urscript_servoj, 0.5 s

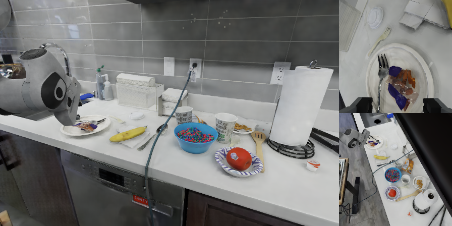R joints 58 7 -19 -150 -6 190 132, 409 346 131, 44 34 -83, -52 -65 -55, 54. Camera 137 -371 400, 72 58 -38, 64 -77 1
servoj([1.0091, 0.1186, -0.3244, -2.6190, -0.1073, 3.3235, 2.3119])
rq_move(77)

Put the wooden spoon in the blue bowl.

servoj([1.0055, 0.0629, -0.3229, -2.6451, -0.1158, 3.2719, 2.2913])
rq_move(73)
